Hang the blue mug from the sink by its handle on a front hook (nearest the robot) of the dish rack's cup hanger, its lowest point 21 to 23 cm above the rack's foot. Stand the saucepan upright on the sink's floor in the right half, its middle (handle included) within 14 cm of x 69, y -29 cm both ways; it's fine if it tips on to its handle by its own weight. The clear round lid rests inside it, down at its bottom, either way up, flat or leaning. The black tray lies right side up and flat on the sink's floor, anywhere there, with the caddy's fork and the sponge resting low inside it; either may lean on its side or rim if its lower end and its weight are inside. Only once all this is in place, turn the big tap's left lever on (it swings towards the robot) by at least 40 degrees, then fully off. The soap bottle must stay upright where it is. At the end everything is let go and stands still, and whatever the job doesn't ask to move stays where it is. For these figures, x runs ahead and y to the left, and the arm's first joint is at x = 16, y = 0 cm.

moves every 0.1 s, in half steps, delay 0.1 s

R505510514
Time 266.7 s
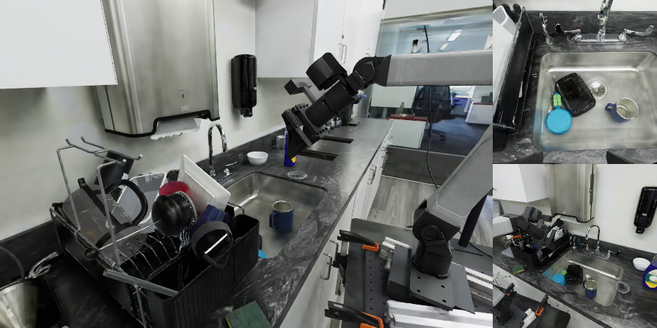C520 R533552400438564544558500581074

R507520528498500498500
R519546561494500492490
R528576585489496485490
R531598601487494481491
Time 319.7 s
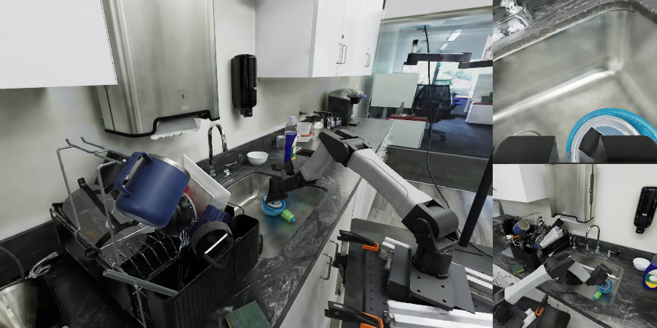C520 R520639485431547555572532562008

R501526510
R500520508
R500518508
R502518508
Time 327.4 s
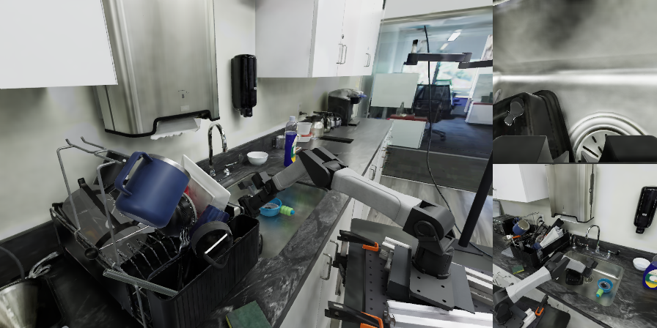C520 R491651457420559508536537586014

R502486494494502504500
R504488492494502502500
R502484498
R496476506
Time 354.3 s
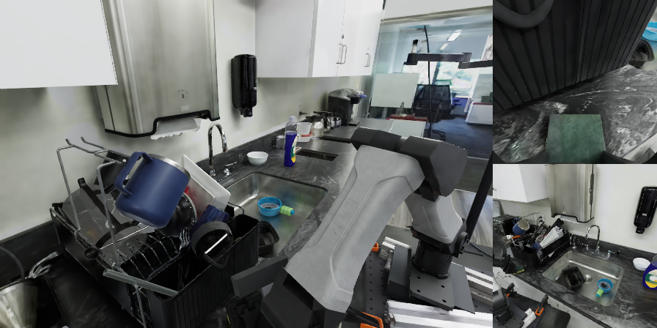C520 R502618326458546578588499548061

R496494496
R496496496
R496496496
R496498496
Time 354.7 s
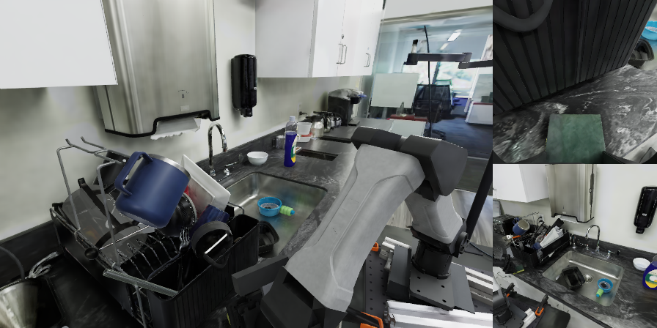C520 R501617325458546579588500547061

hold
hold
hold
R512488505
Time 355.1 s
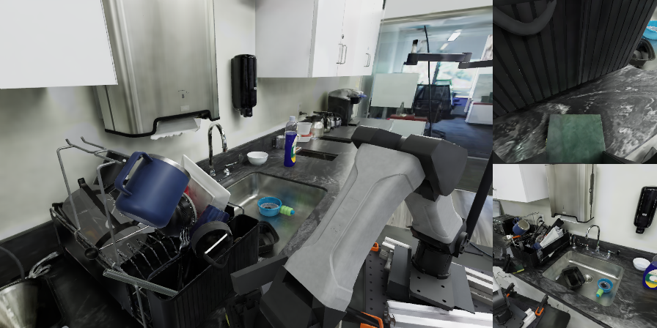C520 R501617325458546578588501547061

R523476513
R542460532500492498500
R563456553500486494500
R578466582503468486500
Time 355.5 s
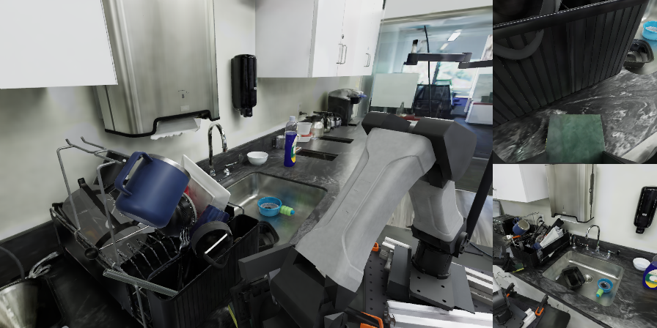C520 R503611327455546577588506548061

R586476606507452478500
R601488629516440463500
R611502634524430453500
R603518631525422449500
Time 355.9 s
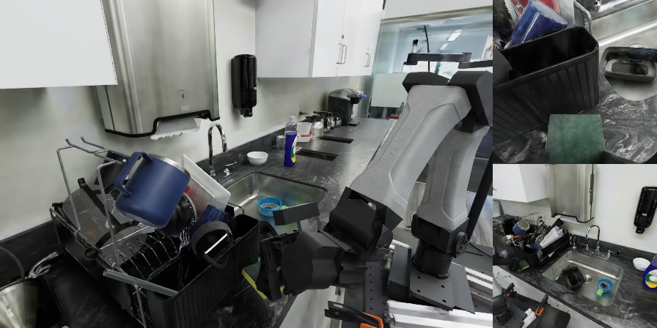C520 R511601342438545564577519561061

R593528623523418449500
R574538616520414453500
R560538611516414459500
R541542604512412463500
